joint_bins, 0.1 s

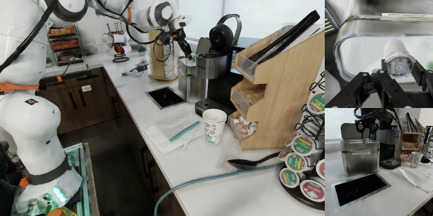R joints 38 25 -19 -87 -4 133 38, 729 267 248, 42 -2 -91, 22 97 8, 42. Camera 201 -553 482, 33 80 -49, 90 -43 -8

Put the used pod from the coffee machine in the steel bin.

125 133 130 130 130 129 126 3
